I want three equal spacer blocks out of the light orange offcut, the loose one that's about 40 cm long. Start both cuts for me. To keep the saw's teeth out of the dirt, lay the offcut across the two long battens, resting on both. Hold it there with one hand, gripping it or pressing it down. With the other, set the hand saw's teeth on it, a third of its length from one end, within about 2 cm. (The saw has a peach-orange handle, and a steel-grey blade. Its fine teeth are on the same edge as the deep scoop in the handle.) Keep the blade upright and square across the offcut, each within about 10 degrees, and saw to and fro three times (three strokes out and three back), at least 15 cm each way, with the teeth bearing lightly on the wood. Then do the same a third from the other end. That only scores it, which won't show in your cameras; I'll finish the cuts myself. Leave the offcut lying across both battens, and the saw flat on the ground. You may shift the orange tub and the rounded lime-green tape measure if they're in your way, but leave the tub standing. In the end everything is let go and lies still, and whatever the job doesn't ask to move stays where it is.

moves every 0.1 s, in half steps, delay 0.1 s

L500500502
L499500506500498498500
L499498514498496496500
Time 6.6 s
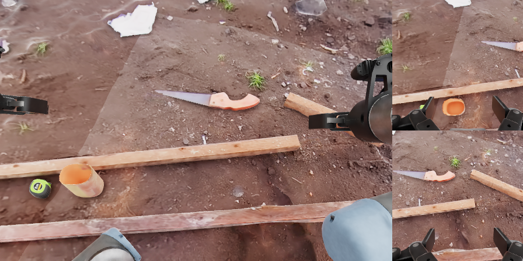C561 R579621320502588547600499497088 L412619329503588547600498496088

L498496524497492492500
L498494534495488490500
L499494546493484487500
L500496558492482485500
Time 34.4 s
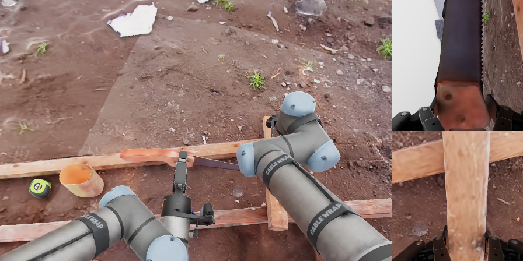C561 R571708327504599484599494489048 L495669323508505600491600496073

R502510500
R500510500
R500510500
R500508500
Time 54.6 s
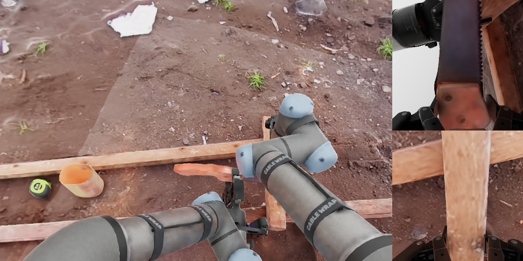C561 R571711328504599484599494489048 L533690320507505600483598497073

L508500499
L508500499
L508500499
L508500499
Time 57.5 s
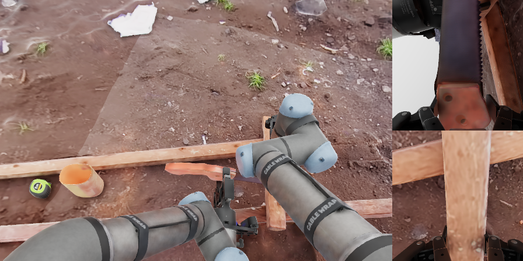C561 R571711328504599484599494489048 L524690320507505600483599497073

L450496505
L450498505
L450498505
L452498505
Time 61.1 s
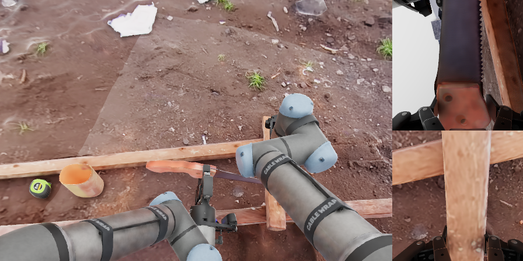C561 R571711328504599484599494489048 L512689322506504600483599497073

L548502495
L550502495
L548502495
L548504493
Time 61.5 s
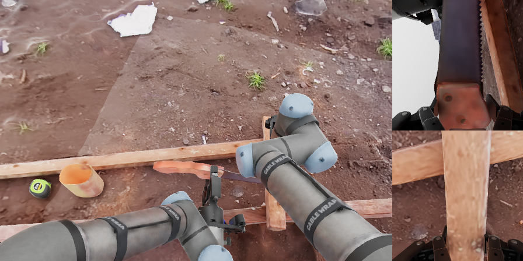C561 R571711328504599484599494489048 L518690321506504600483599497073

L548504493
L548504493
L550504495
L548504495
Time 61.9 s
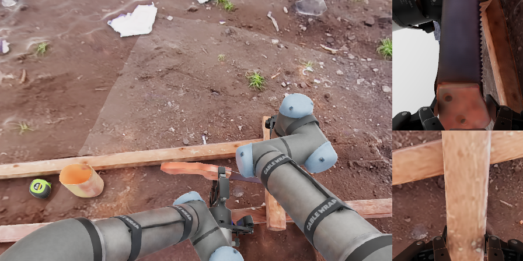C561 R571711328504599484599494489048 L524690320506504600483599497073

L548504495
L548504495
L548504493
L550504493
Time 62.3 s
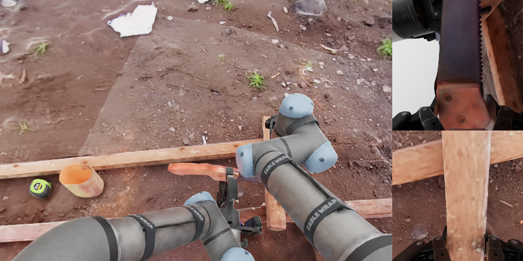C561 R571711328504599484599494489048 L530690320506504600483599497073

L548504493
L524502498
L500500500
L478498502
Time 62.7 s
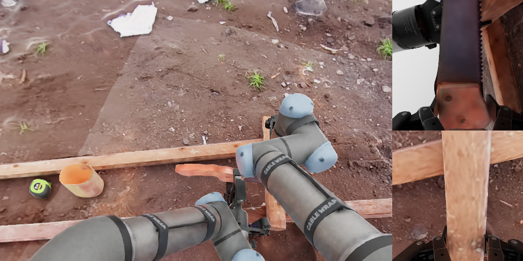C561 R571711328504599484599494489048 L534691319506504600483599497073

L464498504
L456496505
L454496505
L452496505
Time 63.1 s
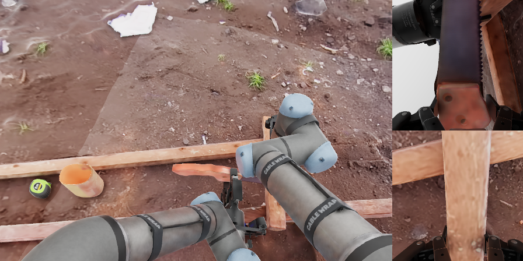C561 R571711328504599484599494489048 L530690320506505600483599497073

L450496505
L450496505
L452498505
L452498505
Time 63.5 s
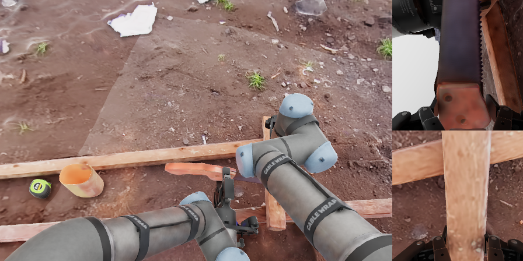C561 R571711328504599484599495489048 L524690320506505600483599497073

L452498505
L450498505
L448496505
L450496505502498502490
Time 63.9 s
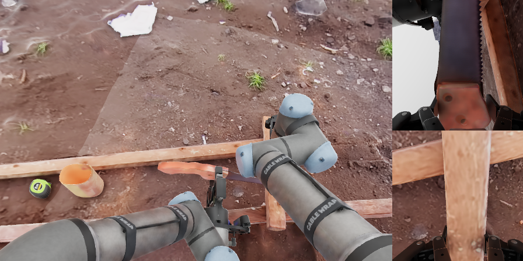C561 R571711328504599484599495489048 L519690321506505600483599497073

L450498505
L452498505
L450498505
L450498505
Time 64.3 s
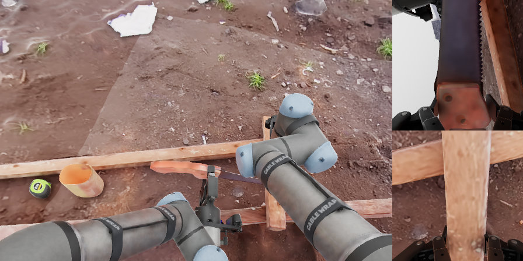C561 R571711328504599484599495489048 L514690322506504600483599497073

L452498505
L452498505
L450498505
L450498505
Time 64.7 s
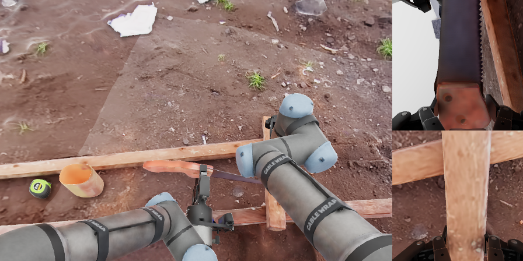C561 R571711328504599484599495489048 L507689322506504600483598497073

L448498505
L452498505
L452498505
L452498505
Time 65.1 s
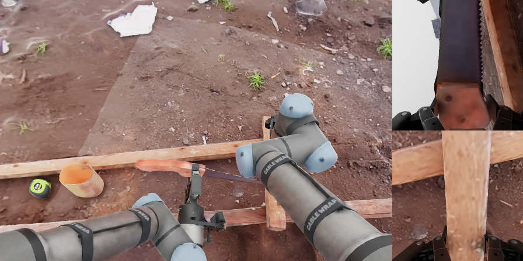C561 R571711328504599484599495489048 L501689323505504600483598497073

L454498505
L456498505
L458498504
L462498504
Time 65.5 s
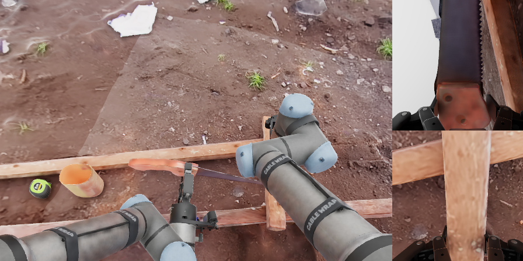C561 R571711328504599484599495489048 L496689324505504600483598497073

L472500503
L476468502
L480436502
L486438501
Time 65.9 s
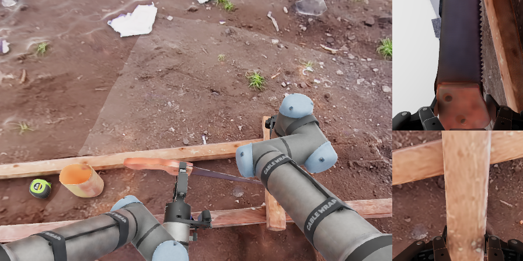C561 R571711328504599484599495489048 L493688324505504600483598497073

L490448501
L496466502
L498482502
L498490502
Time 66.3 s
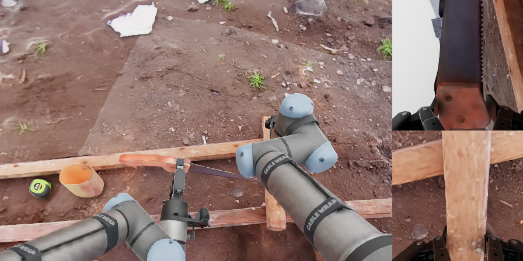C561 R571711328504599484599495489048 L492682324505504600483598497073

L500494502
hold
hold
hold
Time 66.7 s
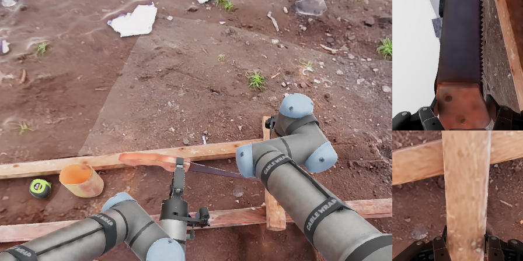C561 R571711328504599484599495489048 L492681324505504600483598497073

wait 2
L488502505
L479500510500502500490
L469500515
L461500516500504500490
L460500518
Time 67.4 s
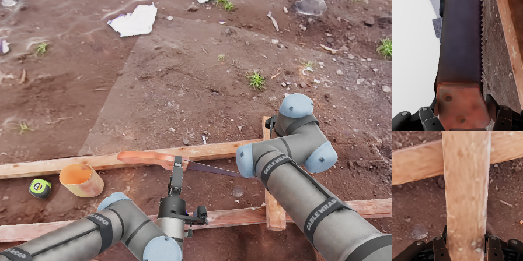C561 R571711328504599484599495489048 L489680326506503600483598498073

L458502518
L458502520500504500490
L458502522
L458502524498504500490
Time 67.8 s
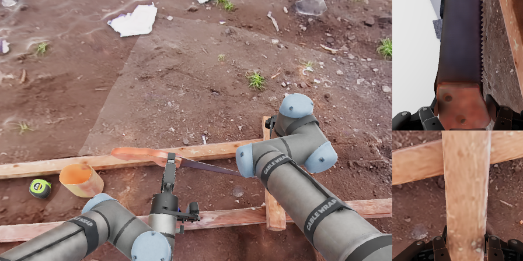C561 R571711328504599484599495489048 L484680328508503600483599498073

L460502526
L461500528498504500490
L463500530
L465500532500504500490
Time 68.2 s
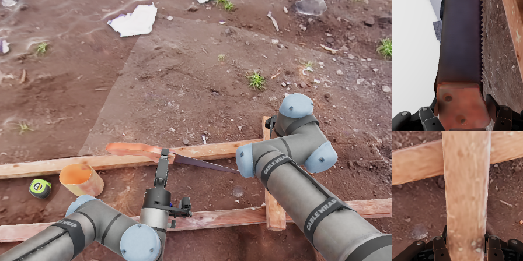C561 R571711328504599484599495489048 L480680332509504600483599498073

L465500534
L467502534500504500490
L469502535
L469502535
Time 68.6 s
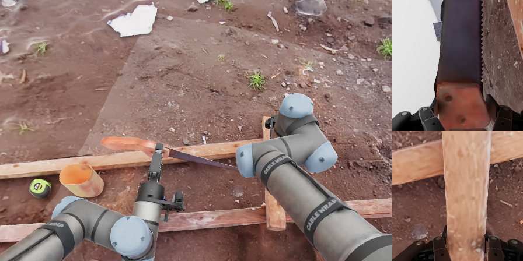C561 R571711328504599484599495489048 L476680336511503599483599498073

L472502537500504500490
L474502537
L476500539
L478500540
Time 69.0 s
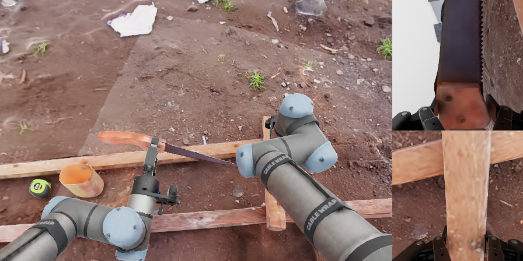C561 R571711328504599484599495489048 L472680341512503599483599499073

L480500542
L485500546
L489502547
L493502549
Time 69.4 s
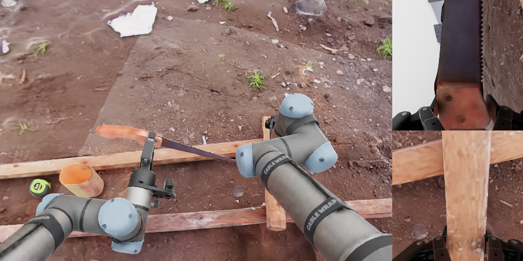C561 R571711328504599484599495489048 L470680346512503599483599499073

L497504549
L501504548
L505504548
L511506545
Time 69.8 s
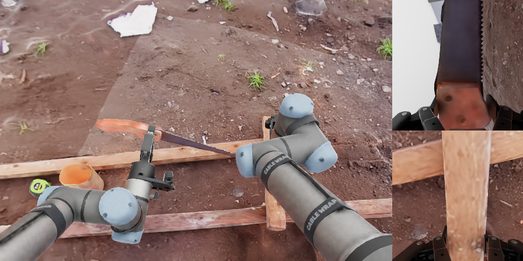C561 R571711328504599484599495489048 L470680351512503599483599499073

L517506545
L522506540
L528506537500498500490
L534508533
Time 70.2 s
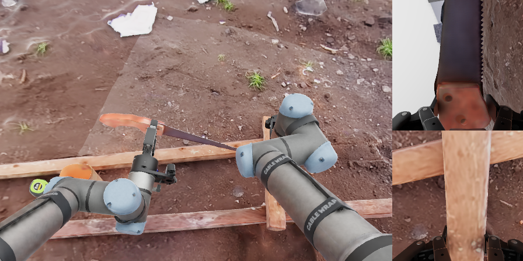C561 R571711328504599484599495489048 L472681357512503599483599499073

L537508530
L539508526
L543508524500498500490
L544508520
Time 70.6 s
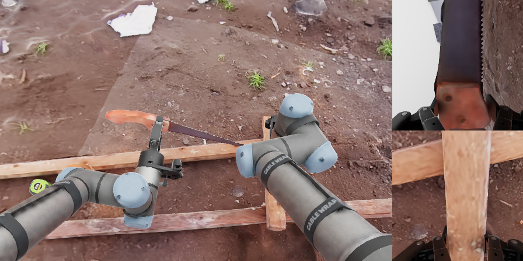C561 R571711328504599484599495489048 L476681361512503599483598499073

L544508518
L546508515
L546508513
L547508509
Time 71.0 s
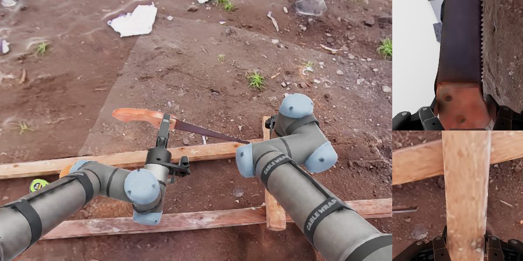C561 R571711328504599484599495489048 L482682363511503599483598499073

L547508507498498500490
L549508503
L548508501
L538508500
